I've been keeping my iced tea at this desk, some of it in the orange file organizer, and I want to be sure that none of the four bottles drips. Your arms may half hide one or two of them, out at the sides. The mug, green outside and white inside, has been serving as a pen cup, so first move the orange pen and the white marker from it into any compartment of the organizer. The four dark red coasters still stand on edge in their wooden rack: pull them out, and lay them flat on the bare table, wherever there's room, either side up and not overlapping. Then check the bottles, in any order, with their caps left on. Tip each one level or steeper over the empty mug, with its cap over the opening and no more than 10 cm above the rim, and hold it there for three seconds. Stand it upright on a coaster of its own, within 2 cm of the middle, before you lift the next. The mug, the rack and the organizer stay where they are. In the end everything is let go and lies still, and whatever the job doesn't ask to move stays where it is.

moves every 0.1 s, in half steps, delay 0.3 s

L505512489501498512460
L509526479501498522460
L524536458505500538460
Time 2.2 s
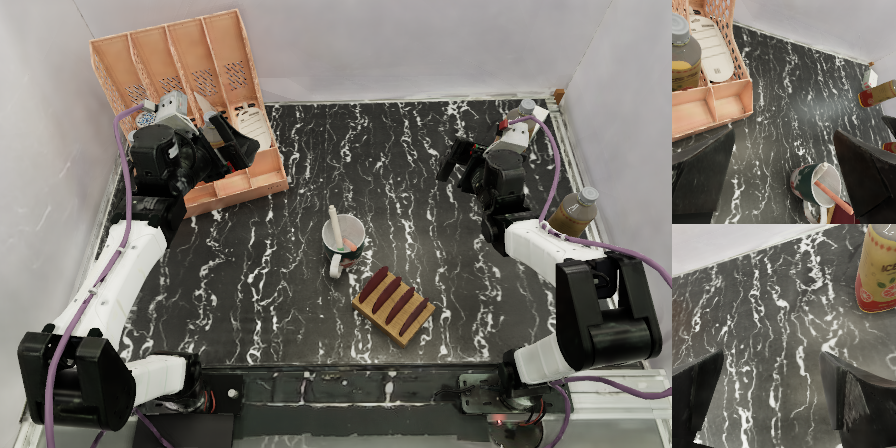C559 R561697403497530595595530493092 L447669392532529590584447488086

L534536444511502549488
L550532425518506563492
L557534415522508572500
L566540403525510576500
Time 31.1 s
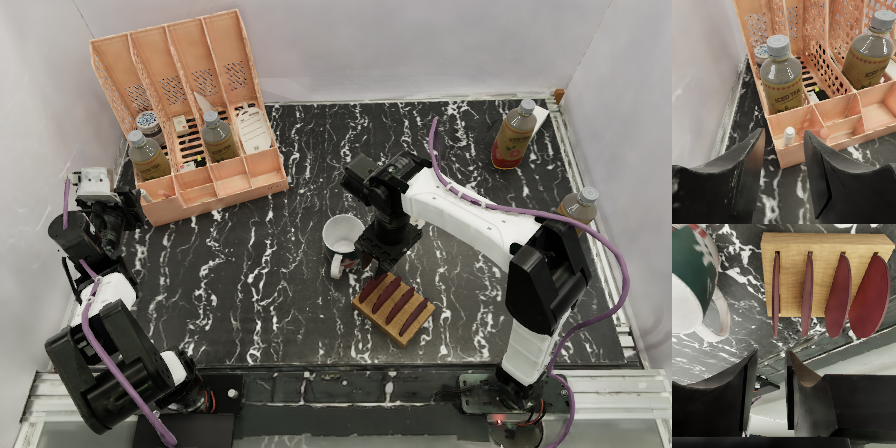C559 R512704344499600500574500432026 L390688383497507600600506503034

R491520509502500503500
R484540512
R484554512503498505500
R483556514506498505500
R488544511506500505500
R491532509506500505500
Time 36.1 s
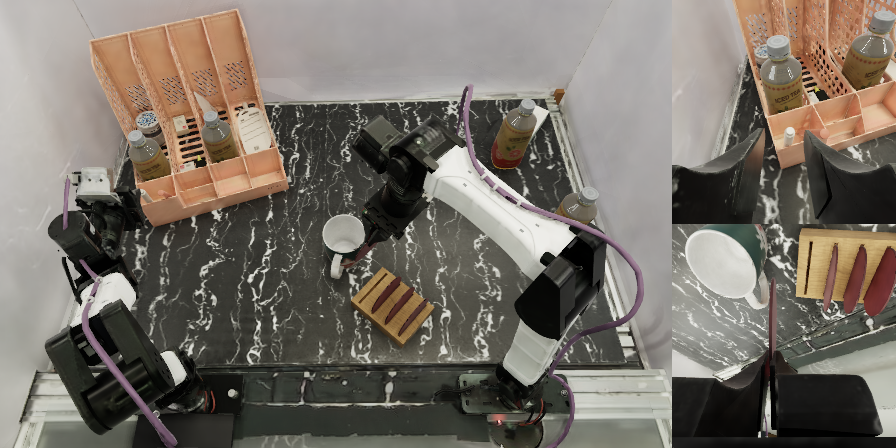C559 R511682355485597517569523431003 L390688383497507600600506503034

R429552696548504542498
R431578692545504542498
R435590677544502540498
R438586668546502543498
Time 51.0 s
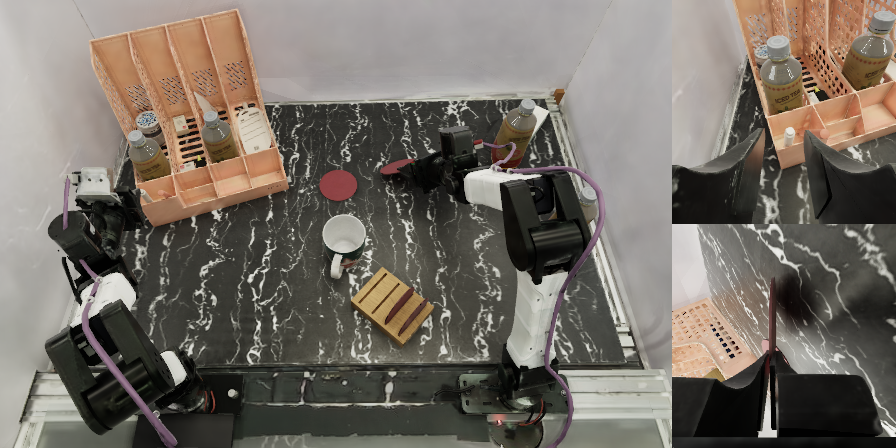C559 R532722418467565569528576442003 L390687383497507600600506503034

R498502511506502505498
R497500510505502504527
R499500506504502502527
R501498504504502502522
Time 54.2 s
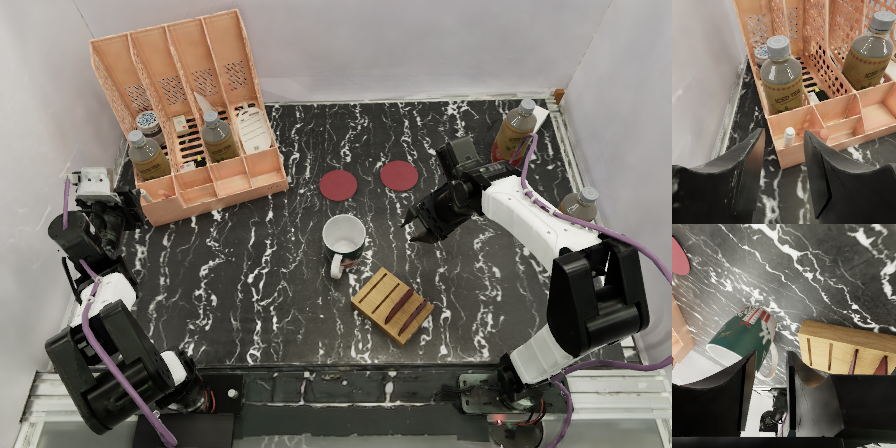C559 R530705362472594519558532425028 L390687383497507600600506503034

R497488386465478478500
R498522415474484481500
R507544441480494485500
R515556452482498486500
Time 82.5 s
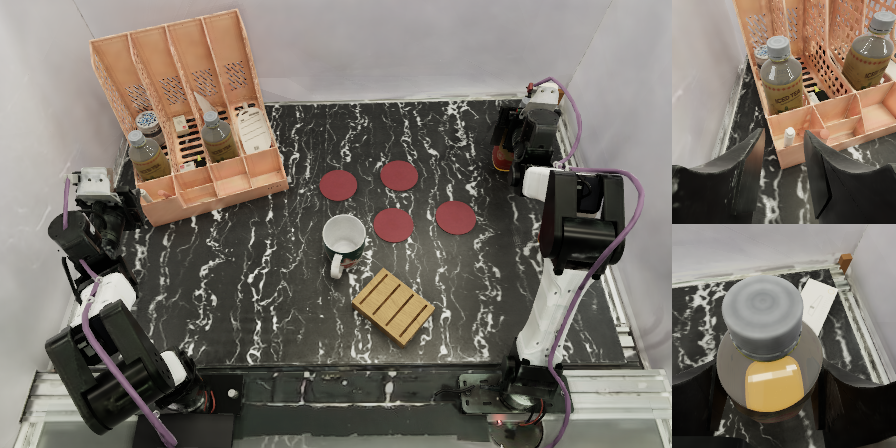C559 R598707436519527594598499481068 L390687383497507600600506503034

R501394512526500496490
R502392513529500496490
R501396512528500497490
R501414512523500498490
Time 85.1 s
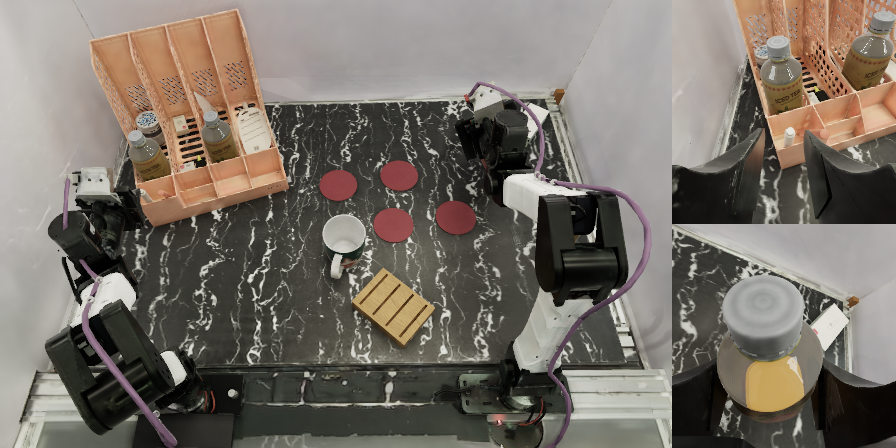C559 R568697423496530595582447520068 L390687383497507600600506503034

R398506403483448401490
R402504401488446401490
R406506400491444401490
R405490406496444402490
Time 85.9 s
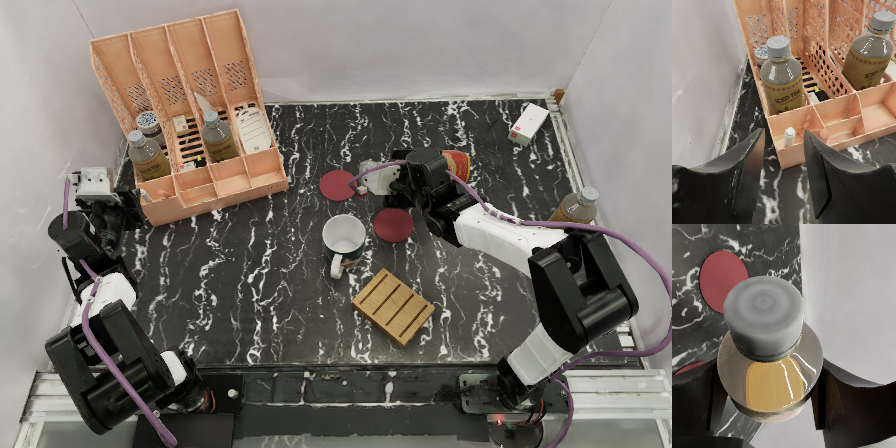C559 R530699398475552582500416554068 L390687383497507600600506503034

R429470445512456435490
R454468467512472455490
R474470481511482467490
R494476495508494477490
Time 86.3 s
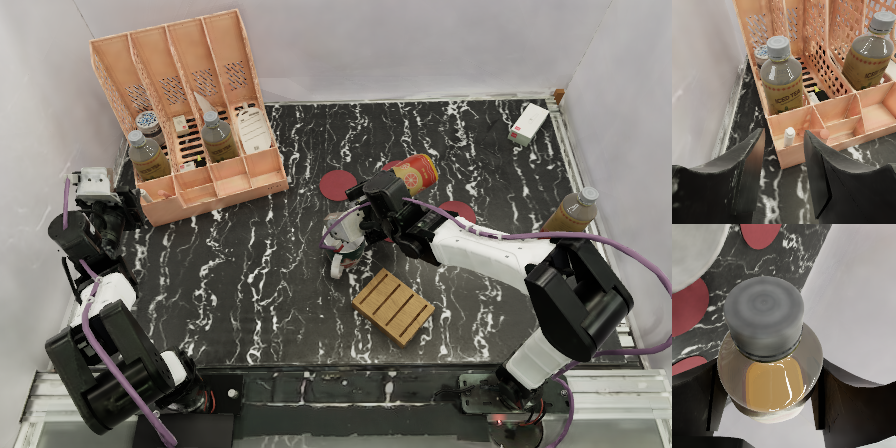C559 R512700385469561573455423545068 L390687383497507600600506503034

R502478499509498481490
R507480503507502485490
R505480504507502485490
R504480502506502488490
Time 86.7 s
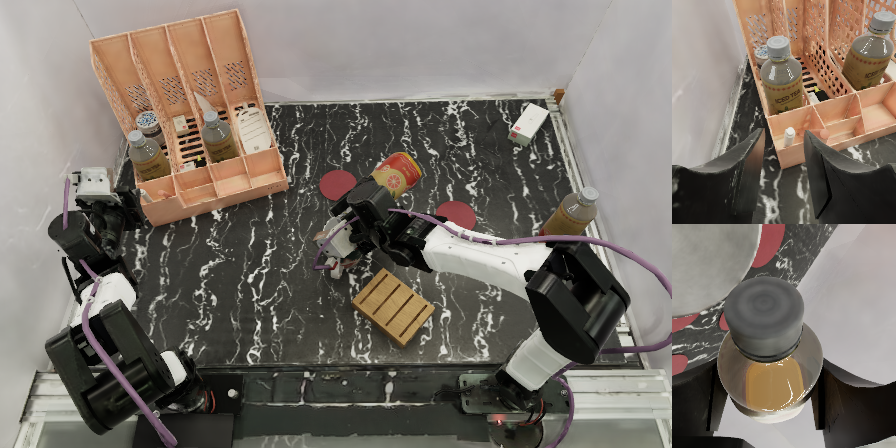C559 R510699383469562572447425541068 L390687383497507600600506503034

R504480502506502488490
R504482502506502491490
R503490500504502492490
R504498499
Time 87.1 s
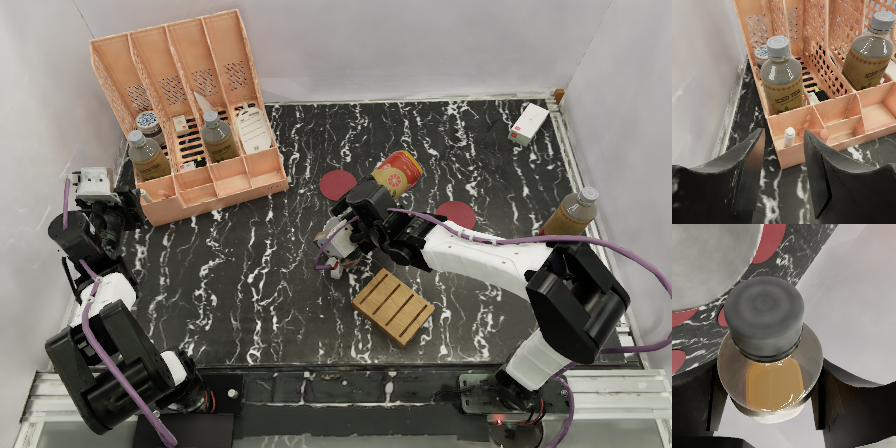C559 R510697383471561574445426540068 L390687383497507600600506503034

hold
hold
hold
hold
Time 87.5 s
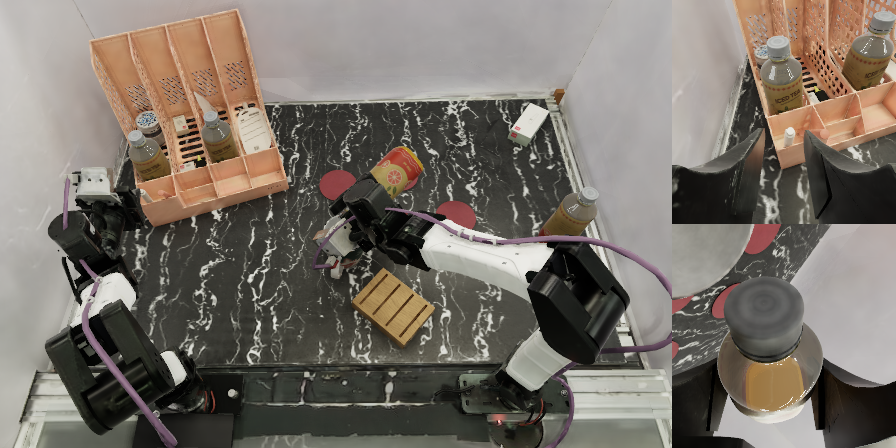C559 R511696383473561575443428539068 L390687383497507600600506503034

hold
hold
hold
hold
hold
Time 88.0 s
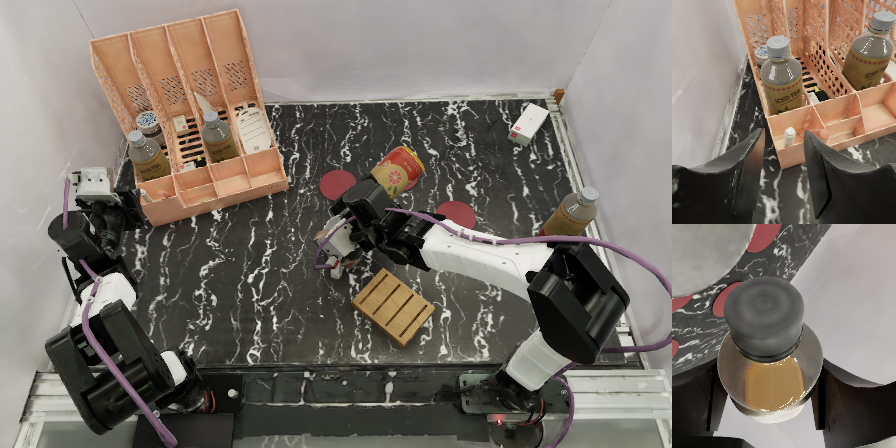C559 R511696383474561575443428539068 L390687383497507600600506503034

hold
hold
hold
hold
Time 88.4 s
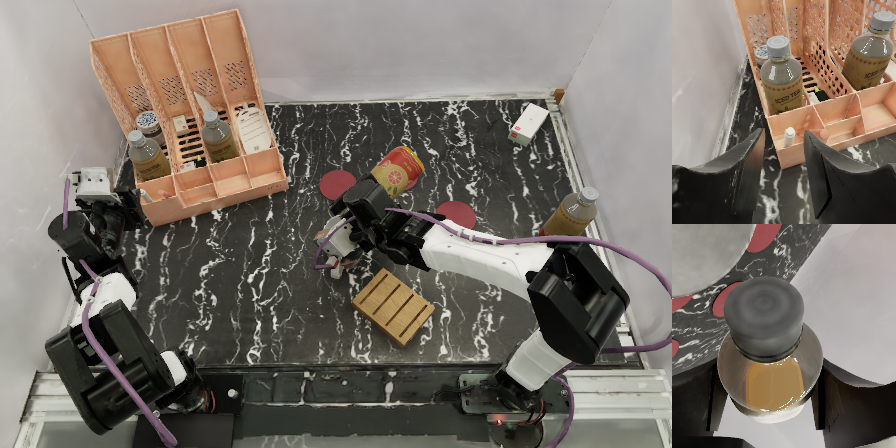C559 R511696383474561575443428539068 L390687383497507600600506503034

hold
hold
hold
hold
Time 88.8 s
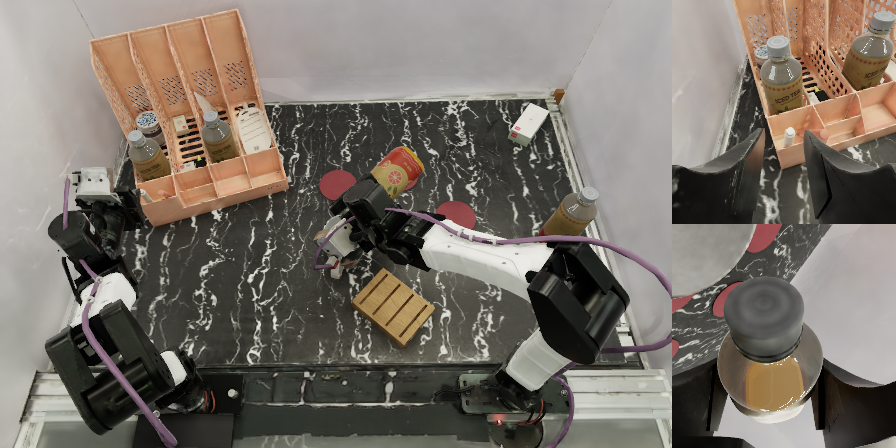C559 R511696383474561575443428539068 L390687383497507600600506503034

hold
hold
hold
hold
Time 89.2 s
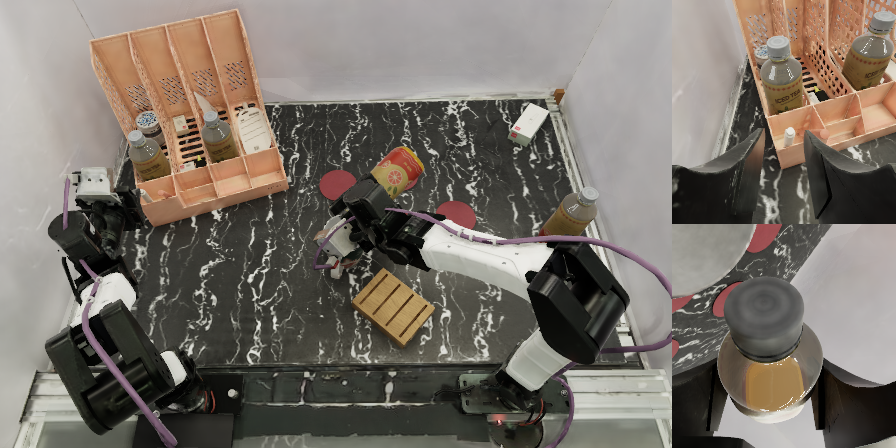C559 R511696383474561575443428539068 L390687383497507600600506503034

hold
hold
hold
hold
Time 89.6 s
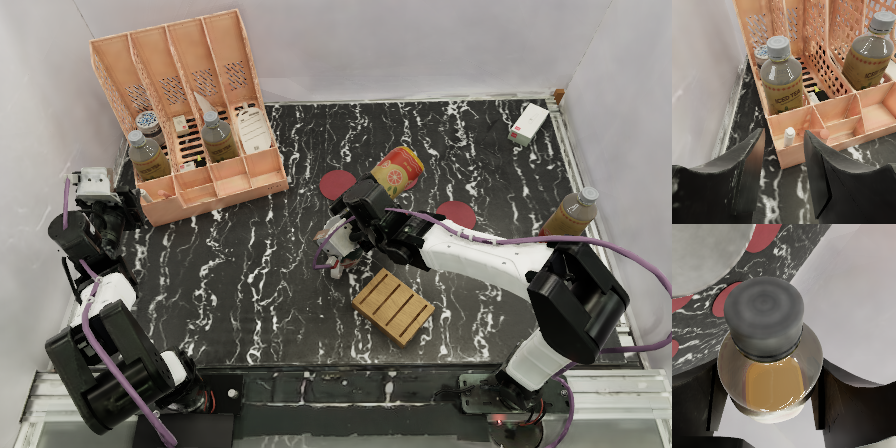C559 R511696383474561575443428539068 L390687383497507600600506503034

hold
hold
hold
hold
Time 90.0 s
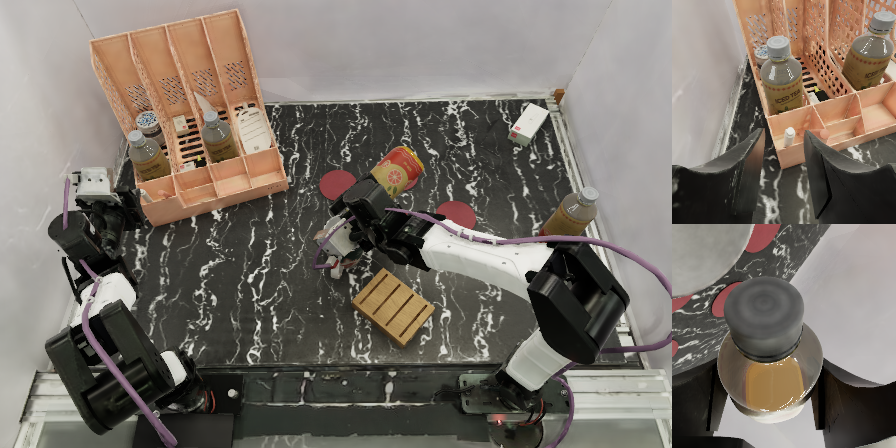C559 R511696383474561575443428539068 L390687383497507600600506503034

hold
hold
hold
hold
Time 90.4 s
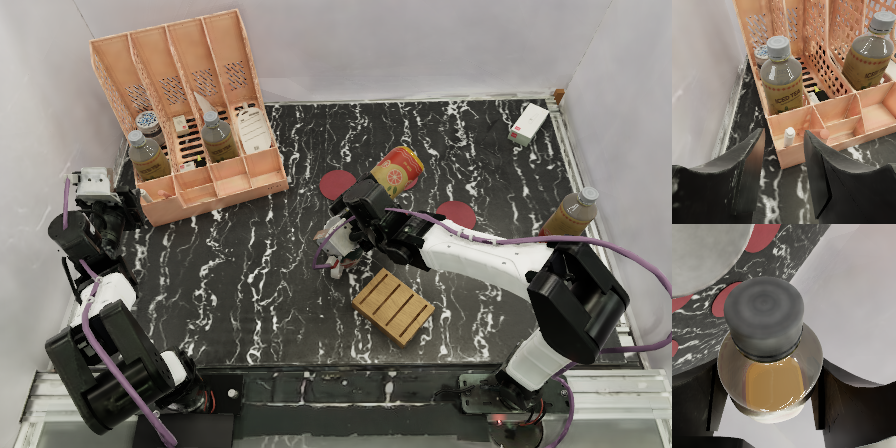C559 R511696383474561575443428539068 L390687383497507600600506503034

R495484513498506521490
R490466527498512541490
R494460543494522563490
R502452558492530577490
R511452571488538590490
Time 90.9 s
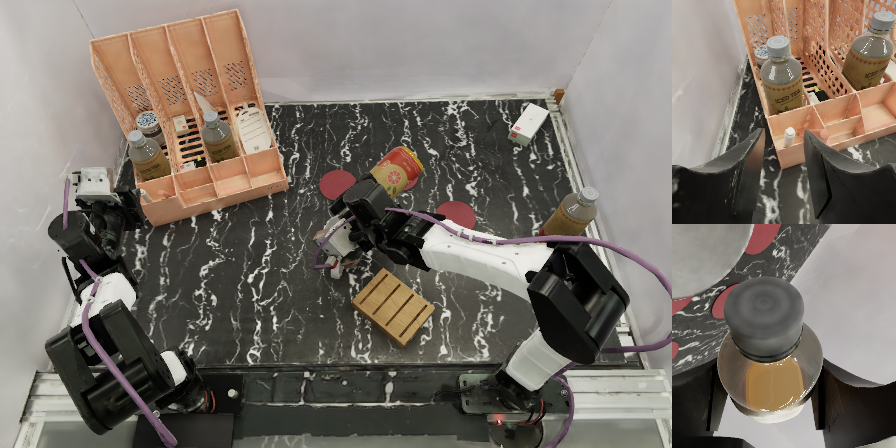C559 R509696383471561574446426540068 L390687383497507600600506503034

R514456574487540595490
R514462574485538599490
R515464573485538599490
R518462573486536601490
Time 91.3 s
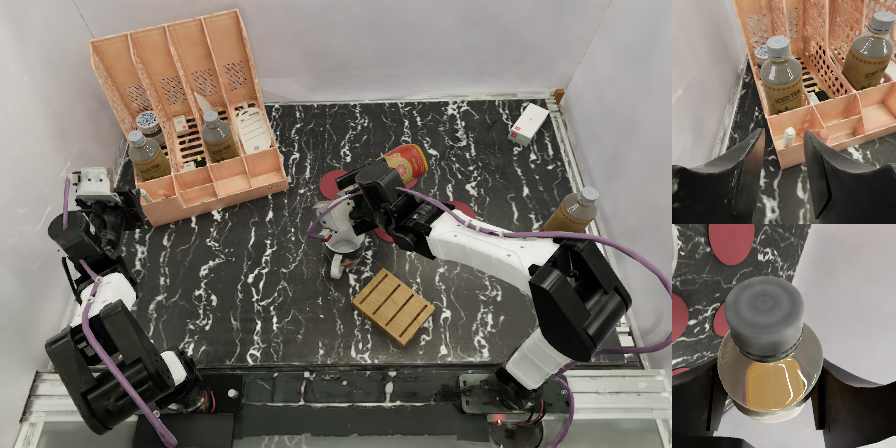C559 R512692392464553576482416551068 L390687383497507600600506503034

R516458574486536601490
R516454574487534603490
R516452574489534604490
R519452575490534606490
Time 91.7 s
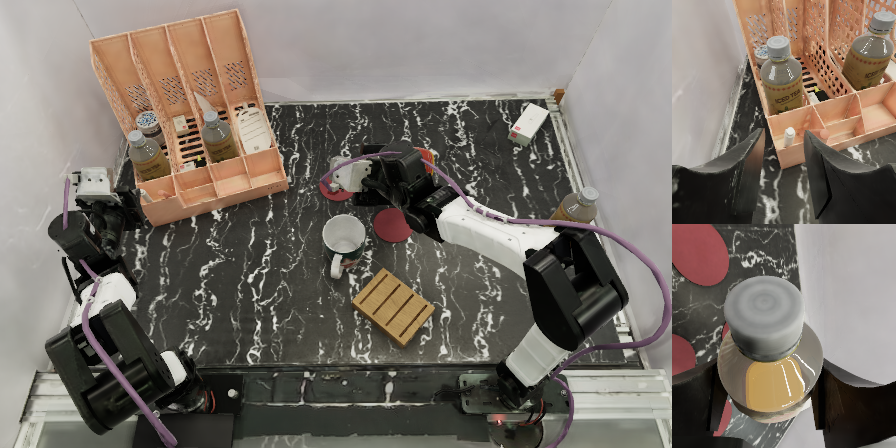C559 R518693403460544580534426557068 L390687383497507600600506503034

R519450575491532605490
R522448578494530605490
R523444580497530603490
R526466570498528593490
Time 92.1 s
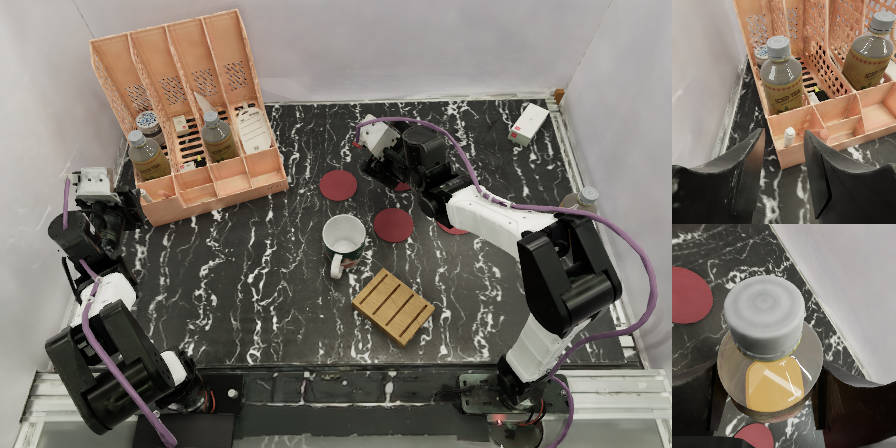C559 R523693411460535585568450553068 L390687383497507600600506503034

R528488559499524582490
R516506543503516559490
R505520531506508543490
R498526518506502525490
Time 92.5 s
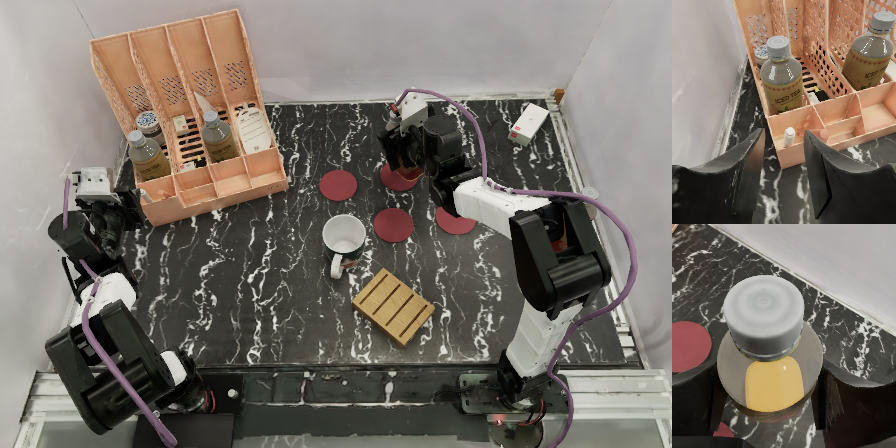C559 R528694421464525590590485540068 L390687383497507600600506503034

R497532510502500513490
R502516506503500508490
R504498502505500507490
R506488501507500507490
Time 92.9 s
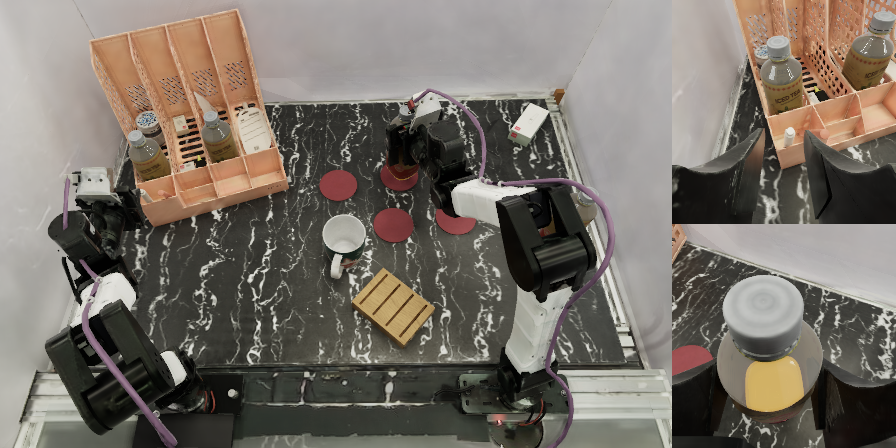C559 R529702425465521591593498536068 L390687383497507600600506503034

R506486501505500507490
R504490499505500507490
R506492498503500505490
R506494498
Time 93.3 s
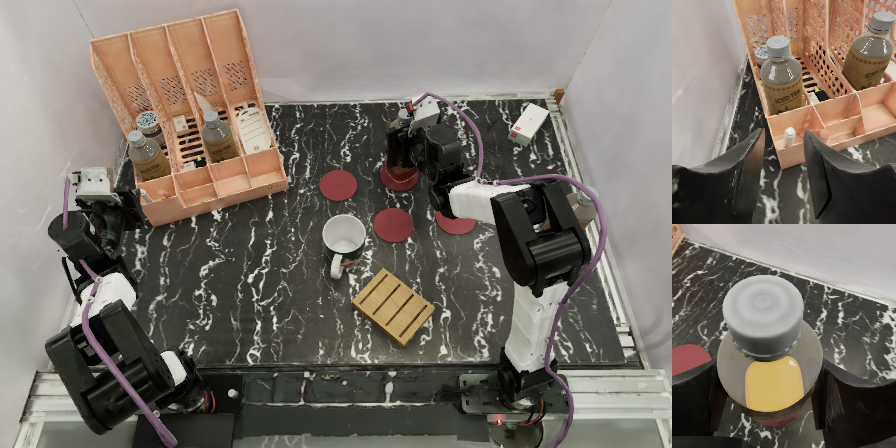C559 R528702426465520591593498536068 L390687383497507600600506503034

R504494499
R504492502
R501490502
R500494500
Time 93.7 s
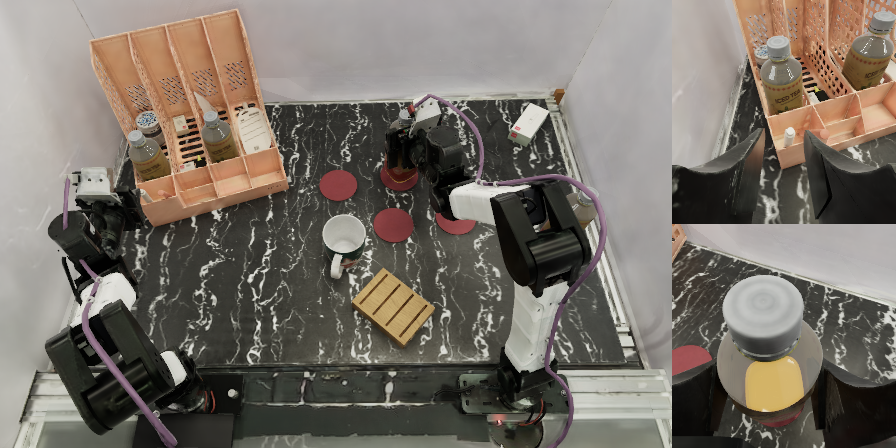C559 R529702426464519592593499536068 L390687383497507600600506503034

R499494498
R499496498
R500496500
R500496500
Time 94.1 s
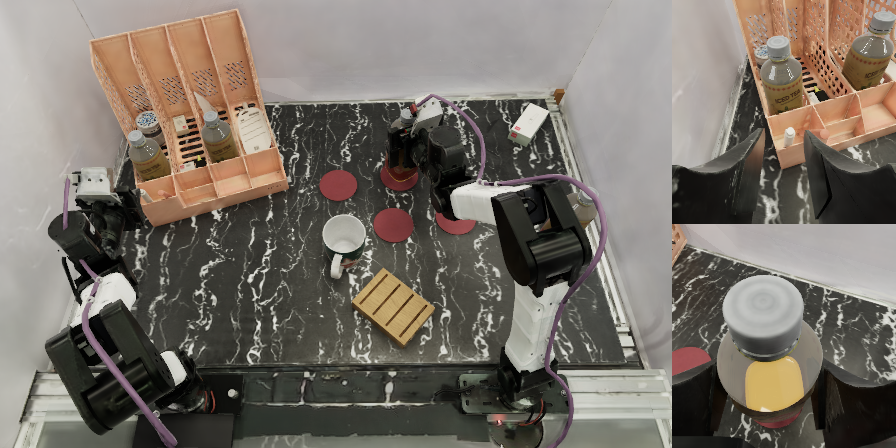C559 R529702426464518592593499536068 L390687383497507600600506503034

R500496500
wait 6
R500504500501500502490
R498510501504500502490
R498522501
R498534501
R498544501497500500490
R498554501494500499490
R499552498492500499490
R499544498493500497490
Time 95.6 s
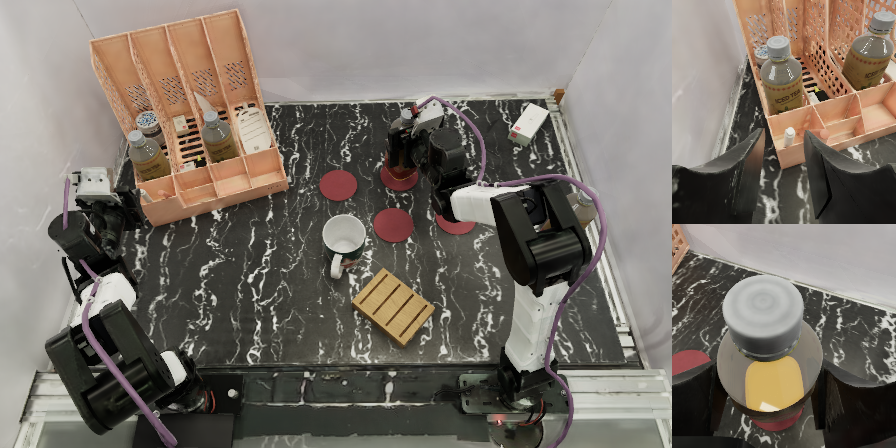C559 R529702426464515592593499536068 L390687383497507600600506503034

R499536498
R500534500
R500534500494500499525
R500532500494500499525
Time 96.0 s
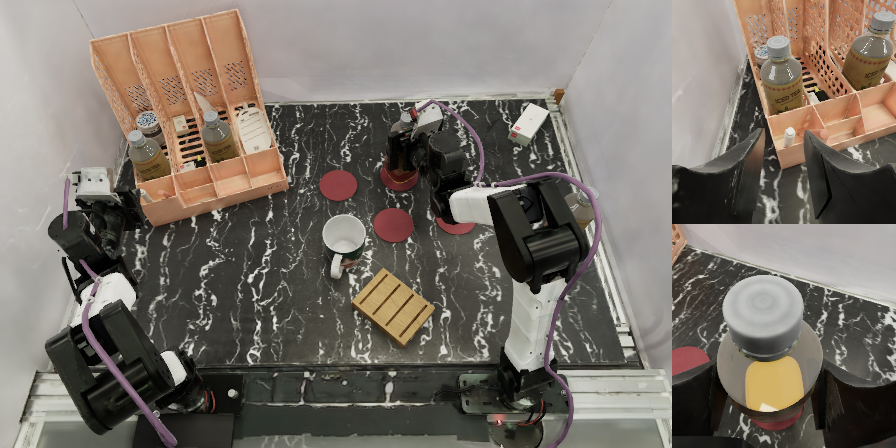C559 R529703426464516592593499536068 L390687383497507600600506503034

R499530498494500499524
R499536496492500499500
R501538494490500497500
R501534494490500497500
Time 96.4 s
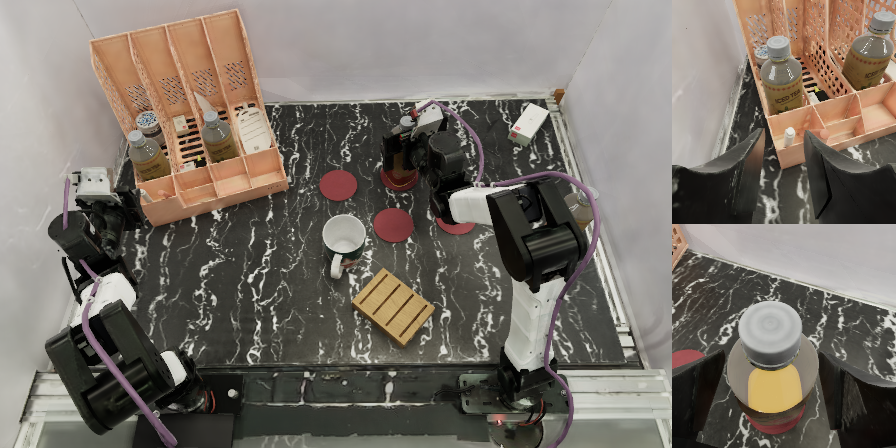C559 R529703426464513592593499537091 L390687383497507600600506503034

R501522494492500499500
R501512494
R499508496
R499508496
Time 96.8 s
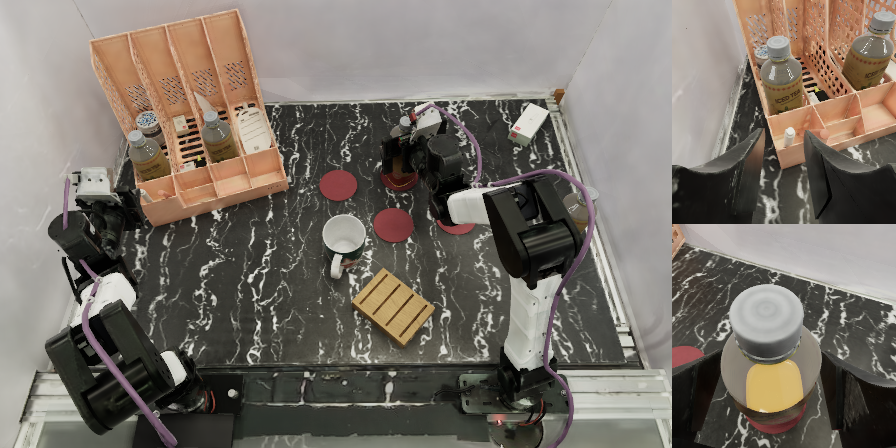C559 R529706426464516592593499536091 L390687383497507600600506503034

R500504497
hold
hold
R500496500
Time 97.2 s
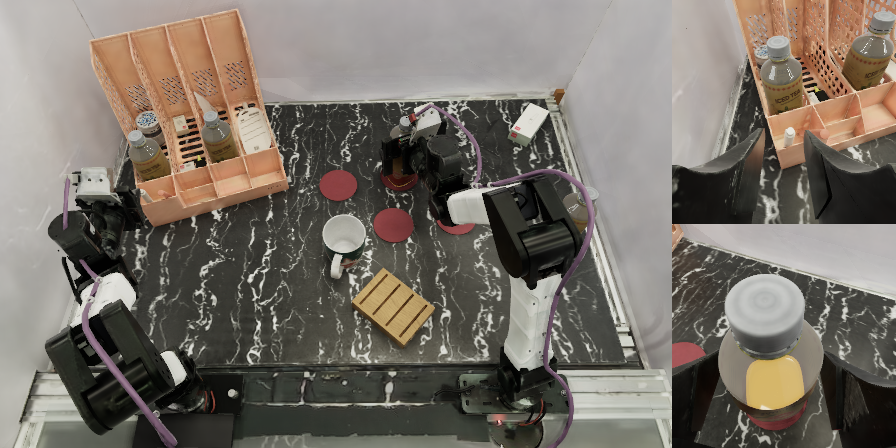C559 R529708426464518592593500536091 L390687383497507600600506503034

R500494500
R500494500
R500494500
R500494500
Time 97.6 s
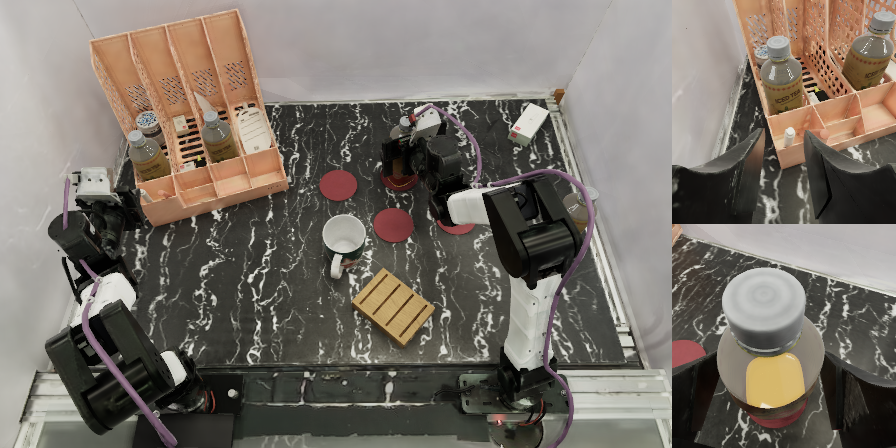C559 R529708426464518592593500536091 L390687383497507600600506503034

R498494501
R498494501
R511480485506500501500
R521464468508500501500
R532458438508500501500
R540442425512502503500
R547446412508504501500
R554462404501506502500
R582480395492514499500
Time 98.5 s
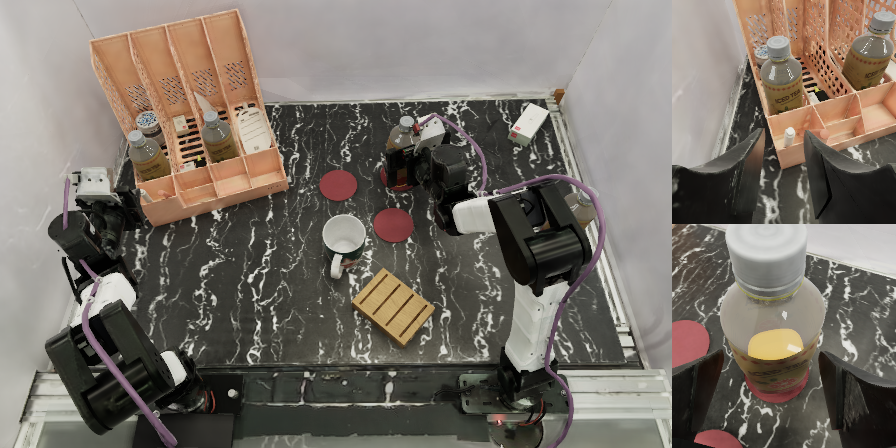C559 R534708414464521591593500536091 L390687383497507600600506503034

R609496385482524498500
R631506381476532497500
R641512381473538500500
R644520382472542498500
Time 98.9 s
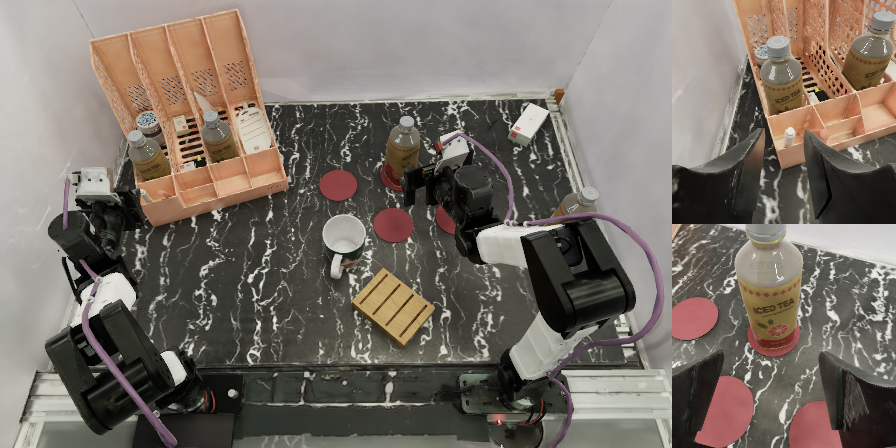C559 R544704399469523592595501532091 L390687383497507600600506503034

R643532377470546499500
R641538377472548498500
R640540375472548498500
R639534385478552496500
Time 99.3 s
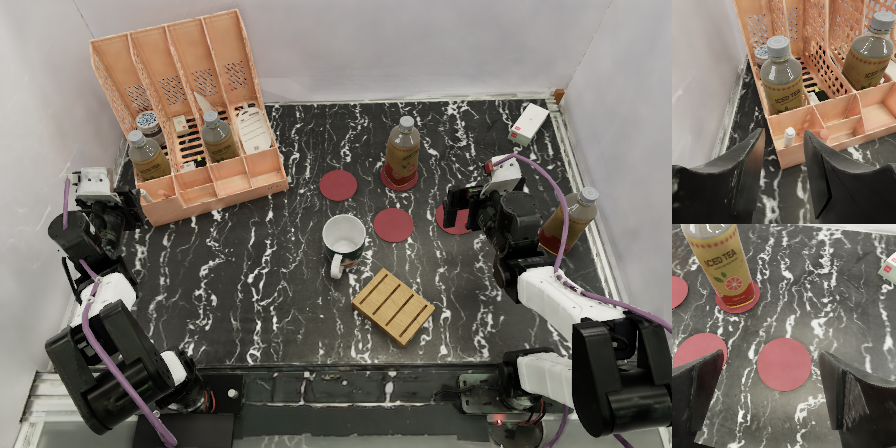C559 R566700381487527595599503513091 L390687383497507600600506503034

R638526394482552496500
R623516421488546494500
R614504446494540492500
R589510483494528492500
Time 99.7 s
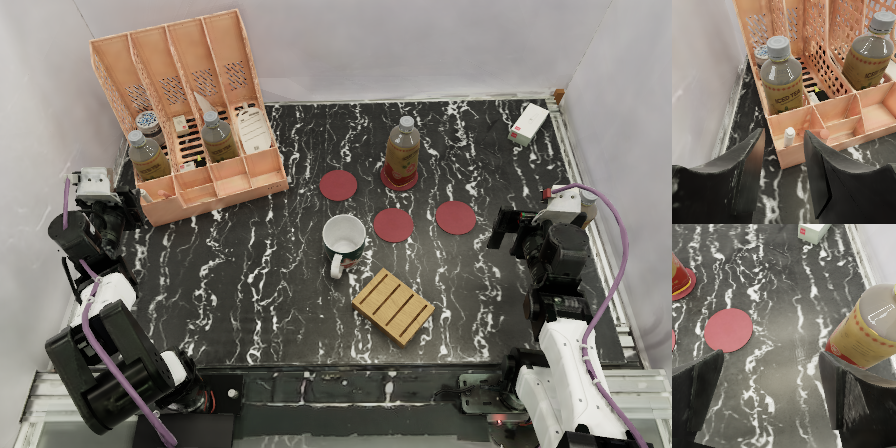C559 R589698364517528594598504482091 L390687383497507600600506503034

R571508510497518492500
R542524531492506496500
R528532539492500499500
R517514530
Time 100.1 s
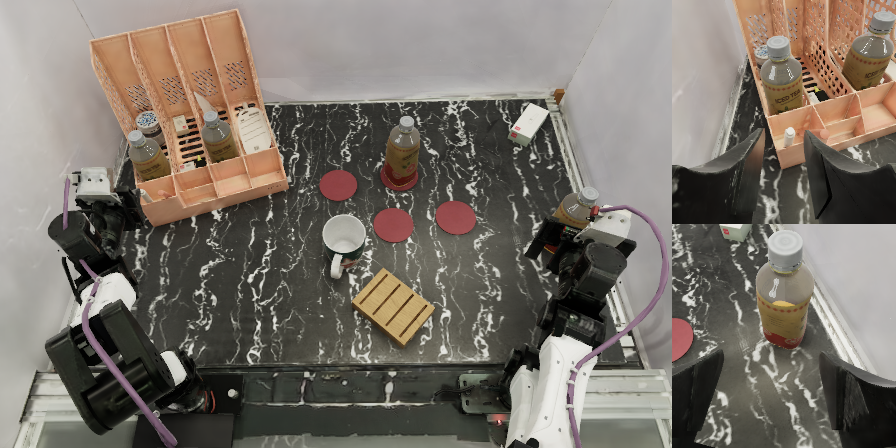C559 R606699357537530588592502461091 L390687383497507600600506503034

R512494521503500493500
R509482513506500491500
R508478511507500490500
R509484509504500492500
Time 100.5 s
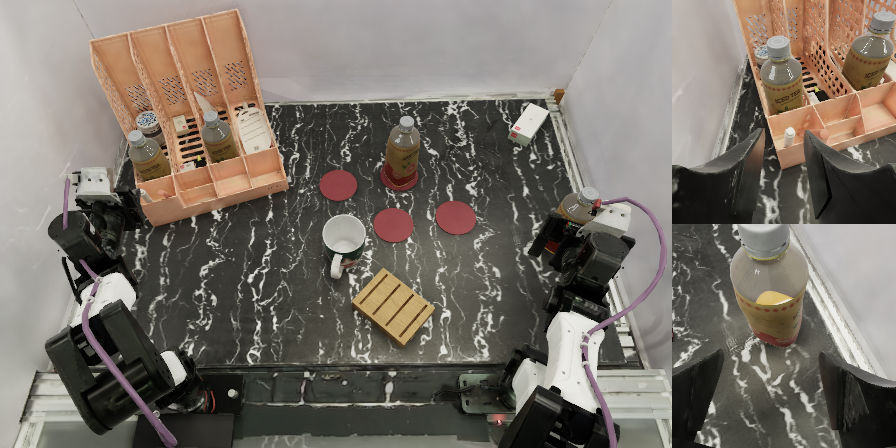C559 R608706360536538585592503460091 L390687383497507600600506503034

R507486507503500493500
R506490505503500493500
R505494504
R504494502
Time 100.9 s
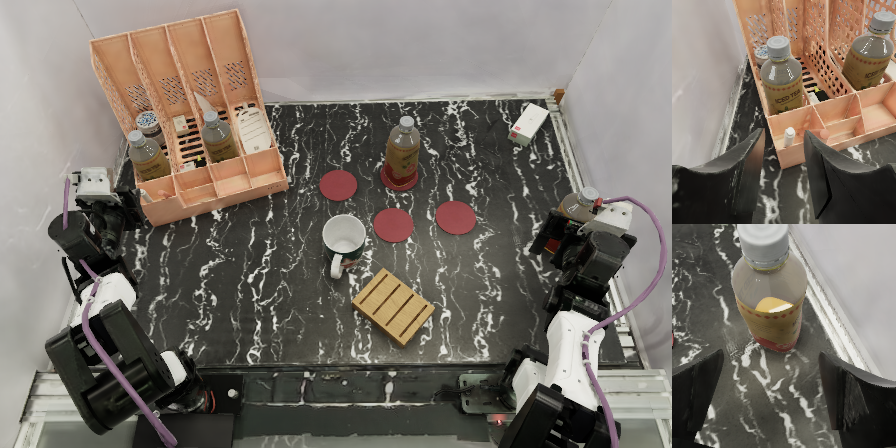C559 R609705361537535586592502460091 L390687383497507600600506503034

hold
hold
hold
hold
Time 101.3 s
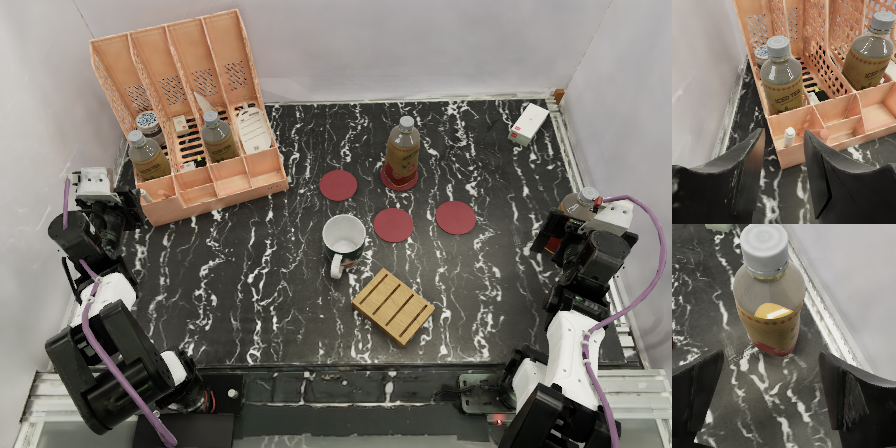C559 R609703362537533587592501460091 L390687383497507600600506503034

R509494526503502498500
R518488549511502495500
R523492570511502495500
R529496575510502497500
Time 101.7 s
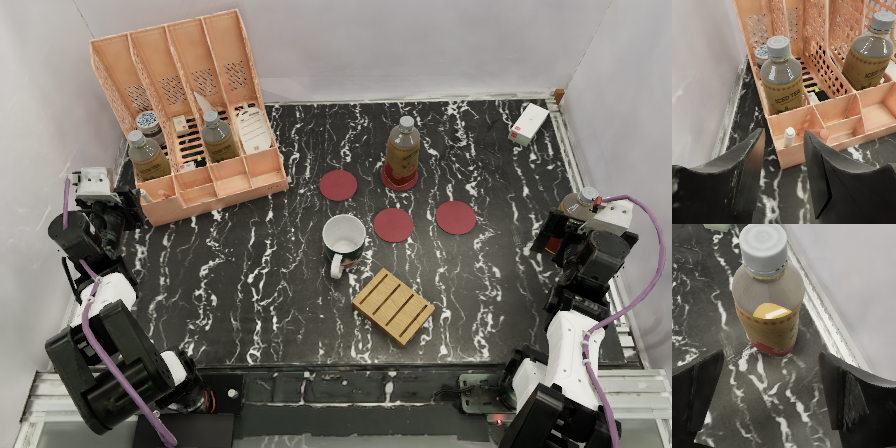C559 R609703362538533587592500460091 L390687383497507600600506503034

R530484572512502496500
R531472571516502496500
R526474560514502495500
R521486549509500499500
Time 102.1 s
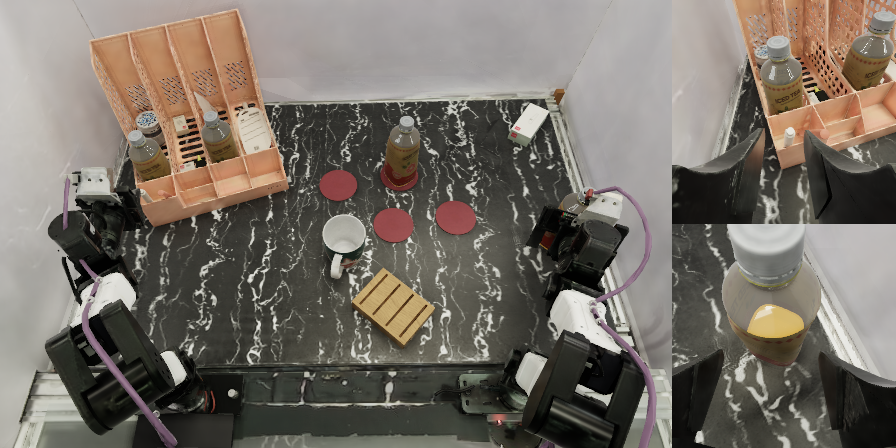C559 R612712371537538585592499461091 L390687383497507600600506503034

R514484534507500500500
R510478525509500499500
R507472517509502499500
R506474515510502500500
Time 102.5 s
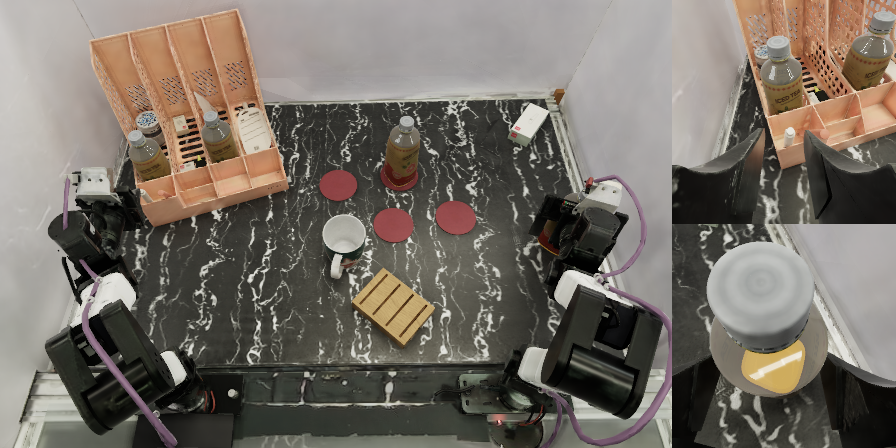C559 R614713376537538585592499461091 L390687383497507600600506503034

R507476513507502500500
R507476513507500500500
R505480511507500500460
R502488506506500501460
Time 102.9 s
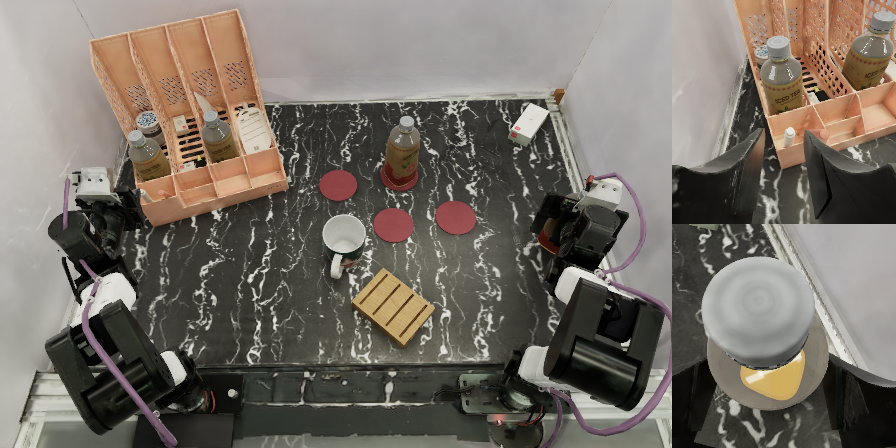C559 R615712377537537585592498460091 L390687383497507600600506503034

R498496501502500503460
R498498501502500503460
R500498500502500503460
R498498501501500502460
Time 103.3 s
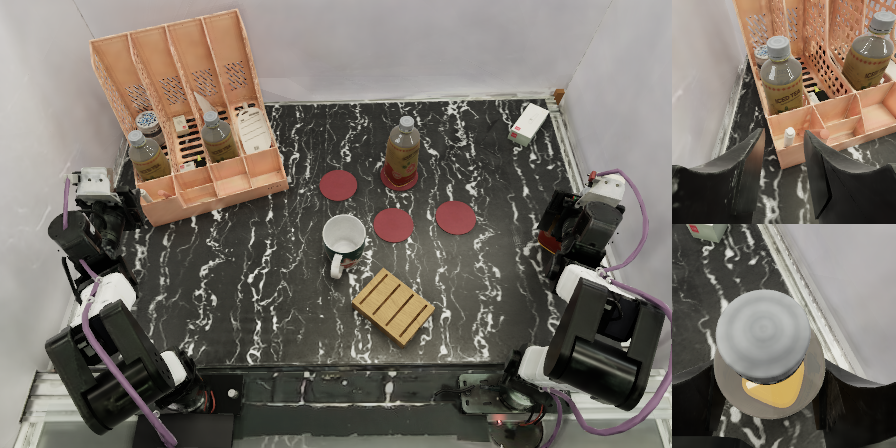C559 R615710378538535586592499460069 L390687383497507600600506503034

R497478500500500503490
R497456500497500502490
R498426497
R498398497
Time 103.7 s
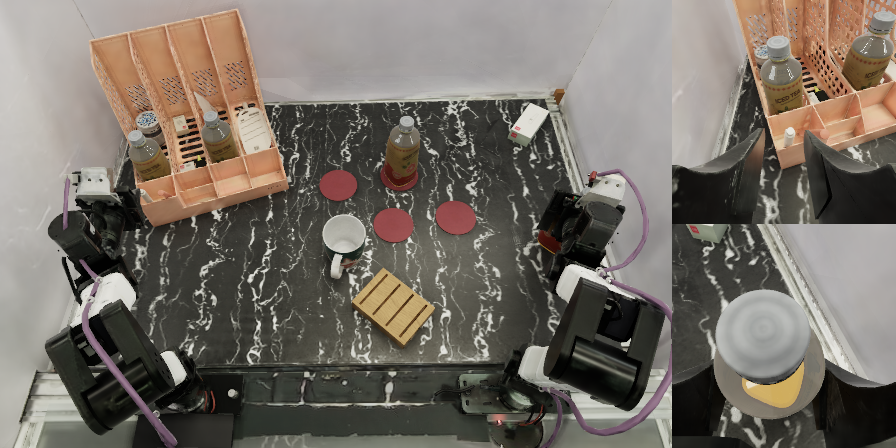C559 R615710378537536586592500460069 L390687383497507600600506503034

R499412498505498497490
R499442498
R497484495
R497502495
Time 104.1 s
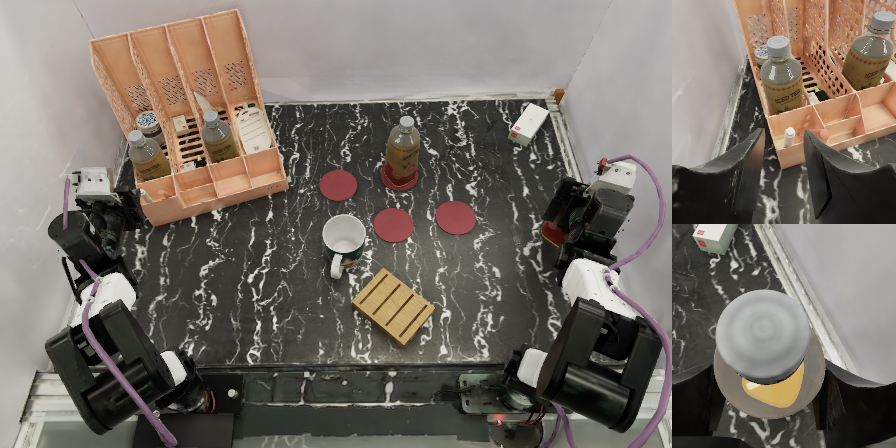C559 R615697379538534586592500460069 L390687383497507600600506503034

R499494498
R500486503
R501482504505498497490
R502480506507498495490
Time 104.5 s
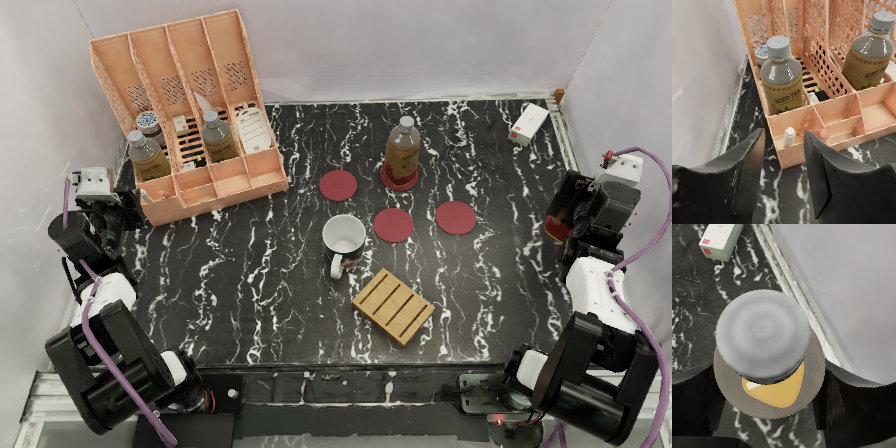C559 R615697378537537585591501460069 L390687383497507600600506503034

R502480506507498495490
R502480506507498495490
R502480506507498495490
R503482505505500497490
R502486503
